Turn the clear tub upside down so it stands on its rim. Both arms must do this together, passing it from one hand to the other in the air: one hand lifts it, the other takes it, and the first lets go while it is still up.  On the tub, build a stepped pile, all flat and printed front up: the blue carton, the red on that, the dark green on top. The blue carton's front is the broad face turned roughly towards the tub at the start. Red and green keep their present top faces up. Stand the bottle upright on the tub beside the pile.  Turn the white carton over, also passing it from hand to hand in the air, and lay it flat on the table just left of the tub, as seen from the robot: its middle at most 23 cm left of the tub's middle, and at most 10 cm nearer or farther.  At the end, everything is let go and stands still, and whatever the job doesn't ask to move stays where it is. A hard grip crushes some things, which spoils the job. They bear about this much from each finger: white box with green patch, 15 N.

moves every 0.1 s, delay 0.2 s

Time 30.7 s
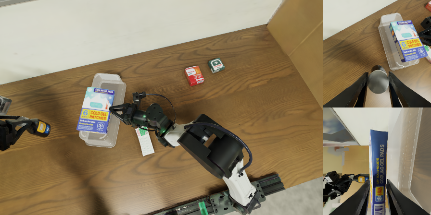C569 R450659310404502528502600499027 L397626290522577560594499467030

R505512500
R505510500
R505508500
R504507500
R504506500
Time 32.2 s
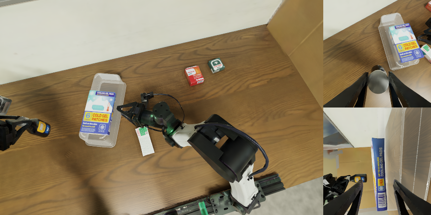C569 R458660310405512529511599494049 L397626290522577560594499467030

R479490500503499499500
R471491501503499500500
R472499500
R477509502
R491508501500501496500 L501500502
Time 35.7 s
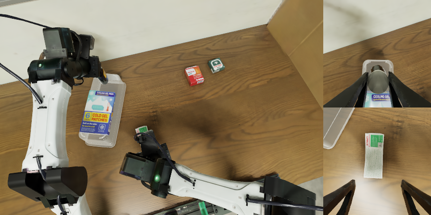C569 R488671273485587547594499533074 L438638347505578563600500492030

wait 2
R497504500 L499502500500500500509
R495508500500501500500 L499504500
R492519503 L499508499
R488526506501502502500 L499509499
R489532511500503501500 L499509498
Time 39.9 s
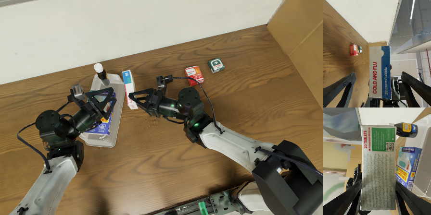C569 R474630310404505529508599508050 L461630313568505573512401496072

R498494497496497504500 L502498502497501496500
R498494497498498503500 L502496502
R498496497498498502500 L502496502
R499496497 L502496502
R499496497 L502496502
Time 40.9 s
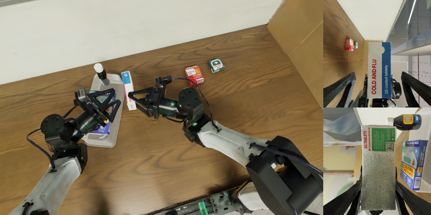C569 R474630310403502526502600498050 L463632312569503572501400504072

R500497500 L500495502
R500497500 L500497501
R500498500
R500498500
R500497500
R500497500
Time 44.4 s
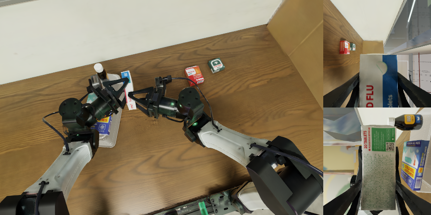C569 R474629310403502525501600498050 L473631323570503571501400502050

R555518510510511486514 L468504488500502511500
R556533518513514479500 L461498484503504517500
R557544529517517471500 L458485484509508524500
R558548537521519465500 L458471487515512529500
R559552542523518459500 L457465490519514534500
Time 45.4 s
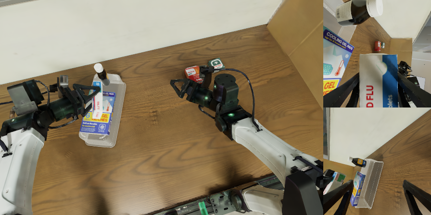C569 R515645332432538562563575522081 L444636316565547560545413520050

R557563543504500448509 L433531505510516547500
R554560539501498451506 L433538505508515547500
R545551530499497460500 L436549504504513544500
R537545522497497467500 L438556503501511541500
R524534510497498479500 L442560505500510538500
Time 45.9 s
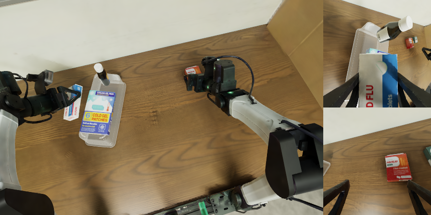C569 R535664351466564569594522526093 L420646317543573554585448503050

R515525504497499487500 L447564502498508534500
R509521499496500493500 L458568495495506527500
R507521498495501496500 L466569492494505521500
R506523497495502498500 L477560489494503514500
R505523496494502499500 L485549489495502508500
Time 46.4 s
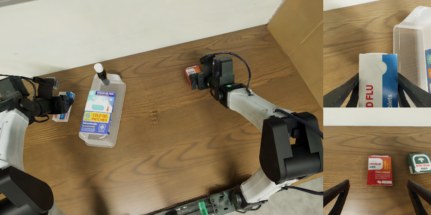C569 R541668356478568570595501530093 L401668322512584552599491492050

R504519496495502499500 L491534489497501504500
R503511497497501500500 L495524491
R502506498 L497516491
R501504498 L497512492
R500504498 L498511492
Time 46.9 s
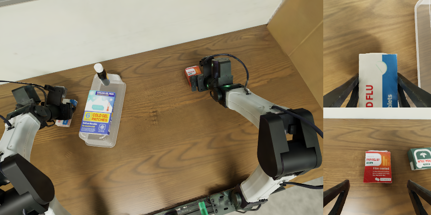C569 R542673355480571568596500529093 L397682321504587550599501489050

R499503498 L498510492
R499503498 L498510492
R499502498 L498510492
R500502498 L498507494
R500502498 L499504496
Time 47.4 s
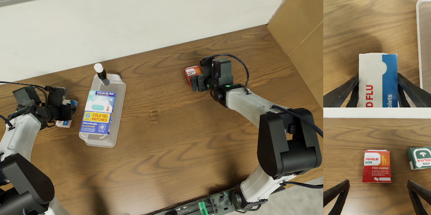C569 R543673355480571567596500528093 L396683320504587549599502489050

R500502498 L501501499
R500502498
R500502498 L502499501
R500502498 L502499501
R500502499
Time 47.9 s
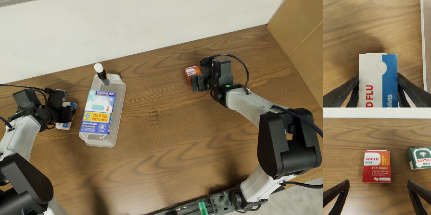C569 R543673355480571567596500528093 L396685319504588548599501490050

hold
hold
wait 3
R499505501 L500501500
R497509503 L500503500
R495518510 L500507499
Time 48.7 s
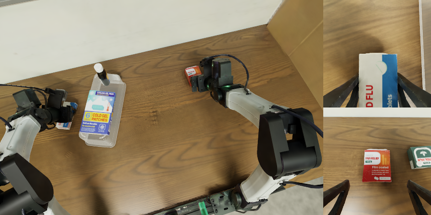C569 R543674355480571567596500528093 L396685319505587548599500490050

R492524515 L500511499
R491527522500500500495 L500515498
R489520530502500500495 L501517498
R488506533505500500495 L501515498
R488499530505499500495 L501511498
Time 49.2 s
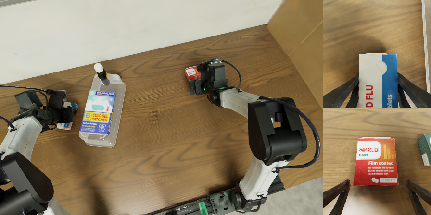C569 R542687357481575563596501528090 L396687319504587549599501490050

R489493523505499501495 L500506499
R490493518504499501495 L500504499
R491493512503499501495 L500503499
R491493510503499500495 L500504499
R491494509503499500495 L500501498
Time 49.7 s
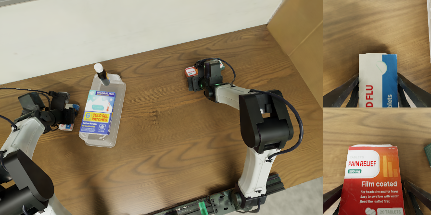C569 R541691364482574565596500527081 L396690319505587549599501490050

R491494509503499500495 L500497498
R491494508502499501495 L499486494499500499524
R491494508502498501495 L499475491499500499524
R493494507502499501495 L497456486502501500512
R496494505502499500495 L493438483506501502500
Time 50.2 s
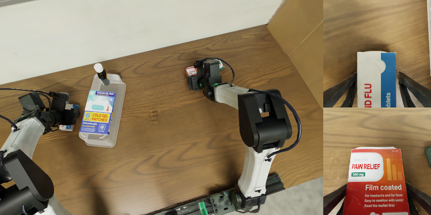C569 R540691365482573566596500527073 L397691317506588547599499489067

R497489503501499500495 L493425477511503502500
R498485502501499500495 L495422471513505502500
R490475498501497500495 L500429464513507500500
R482464494502494500495 L504436459514509499500
R464450485503489501508 L510439457514510499500
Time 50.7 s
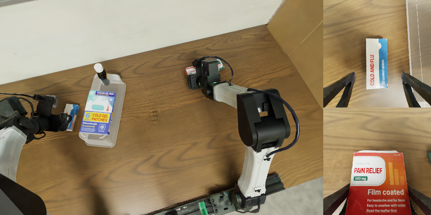C569 R539691366481574565596500527068 L395673307508586551599498488073

R451437481506484502500 L514439457515511499500
R440429476507480503500 L520439459517512499500
R436431472507478502500 L524441459518512499500
R434436469506477502500 L528445460517512499500
R433437470506476502500 L530448461517512499500
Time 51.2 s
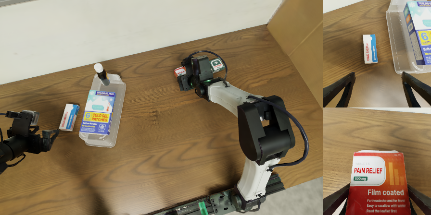C569 R523679357472576559591501542068 L398653288517577562598496479073

R433436470507476503500 L527456469515511500500
R432435470508476504500 L524463475514510500500
R431438467507475504500 L518474486510508501500
R431442465507475504500 L513482491507505501500
R430447464506474505500 L509487495505503501500
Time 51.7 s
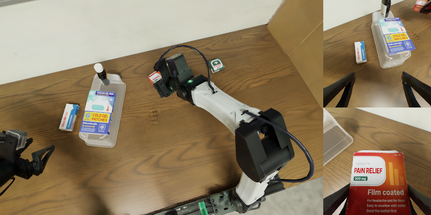C569 R495664342456577547575502567068 L407638274526566571595497468073

R429454463506474505500 L507489496503502501500
R428466462504473504500 L506490496
R428483461502473502500 L505490496
R430498460501474500500 L505490497
R432502460501474501500 L504490497
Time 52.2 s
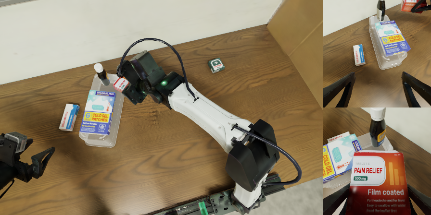C569 R465647327439572533549501587068 L408636274528563572594499465073

R442503466501477501500 L504491498
R452504472502480502500 L502494499
R470504483502486502500 L501497499
R483506489501490502500
R493502495501493501500
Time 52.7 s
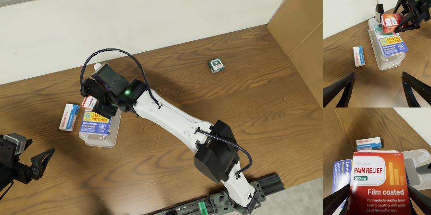C569 R440651312433573514523502597068 L410634273528562573593500465073

R496498498501495502500
R497495498501496502500
R498495498501496502500
R498495498501497502500
R498495498501497502500
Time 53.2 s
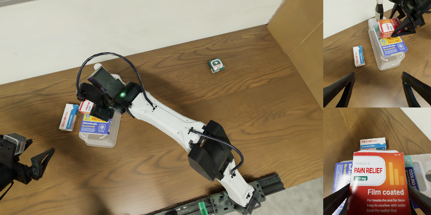C569 R437653310433573511518502598068 L410634273528562573594500465073

R498495499501497501500
R499496500
R499496500
hold
hold
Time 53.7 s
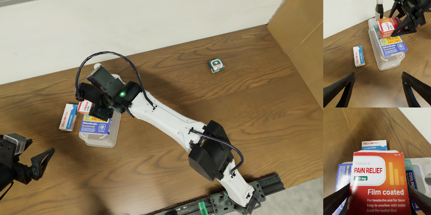C569 R436652310431572510515501599068 L410634273528562573594500465073

R502501500
hold
hold
R501503501500501500504
R501504501
R502509500500500499500
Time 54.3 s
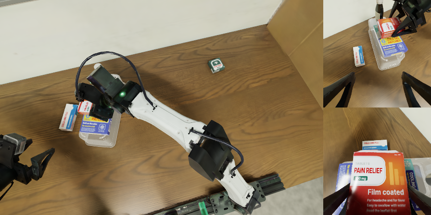C569 R436652310431572510515501599068 L410634273528562573594500465073

R503513499499500498500
R504518498499500497500
R504523498499500496500
R505525497498500496500
R505525498499500496500
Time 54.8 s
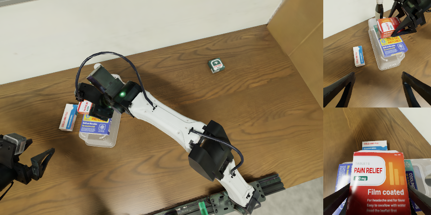C569 R436652310431572510515501599068 L410634273528562573594500465073

R504523498499501496500
R504520498499501496500
R504518498499501496500
R504517498499501497500
R504516498499501497500
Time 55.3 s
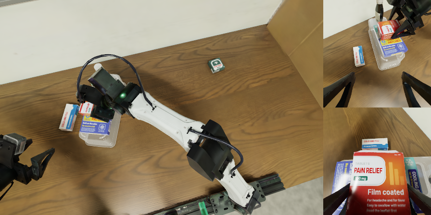C569 R437654310432572509514501599068 L410634273528562573594500465073

R505514498499501496500
R508499498499501497527
R510485498500501498527
R520470502500502500516
R528453508502504502500
R543445515503507503500
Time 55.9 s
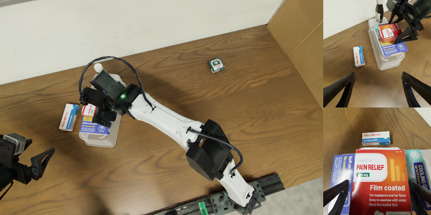C569 R439658308435576507515503599093 L410634273528562573594500465073

R557442525505511505500
R571456532504515504500
R577471535504517503500
R579485535503517503500
R579492534503517502500
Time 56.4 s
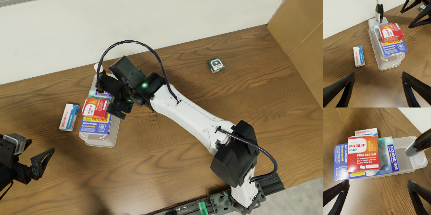C569 R458647316437576515526502596094 L410634273528562573594500465073

R579495533503517502500
R577496532503517503500
R576498530503516503500
R575500529503516503500
R574503528503515503500
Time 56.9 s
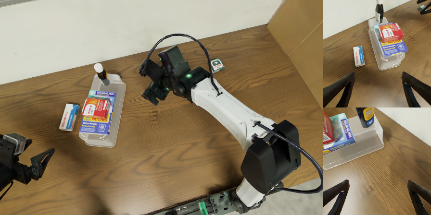C569 R490651332443575532550502586094 L410634273528562573594500465073

R573504528503515502500
R573506527503514502500
R571507527504514502500
R571513527503514502500
R571520526501514502500
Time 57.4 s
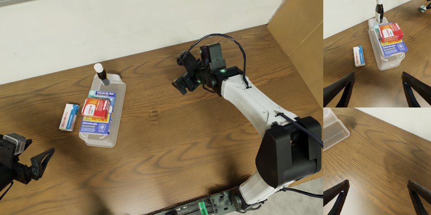C569 R521657347452574546570501572094 L410634273528562573594500465073

R570529526499514502500
R570534525498514502500
R569532526499514502500
R569526528500514501500
R560516529502513501500
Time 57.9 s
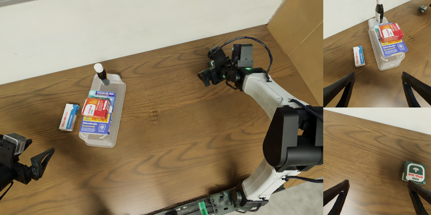C569 R551667360463573557584501554094 L410634273528562573594500465073

R553506530505511501500
R536499523505508501500
R526497517503505501500
R514493512503503501500
R508491509503502501500
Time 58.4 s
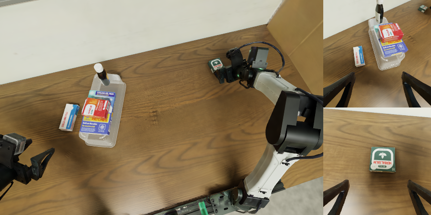C569 R572678368472573562591501540094 L410634273528562573594500465073

R506491507503502501500
R506491507503502501500
R506491506
R506491506
R506492505
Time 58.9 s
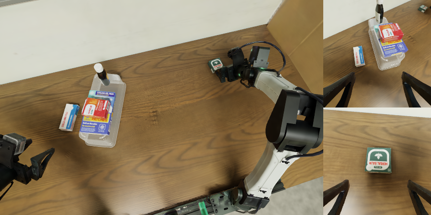C569 R574678369472573562592501540094 L410634273528562573594500465073

R504493505
R501496502
R499497501
hold
hold
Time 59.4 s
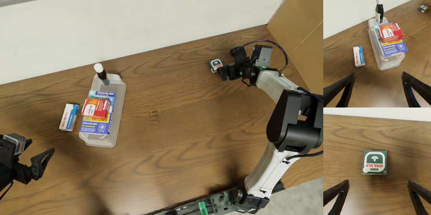C569 R575676370473572564592501538094 L410634273528562573594500465073

R497503504
R495507507
R490516514
R486527518
R481533521
R478534521497500499500
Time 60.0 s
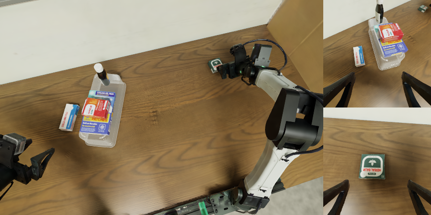C569 R575678374473570566593501537094 L410634273528562573594500465073

R483527517
R489519514
R494512509
R496508506
R495507503
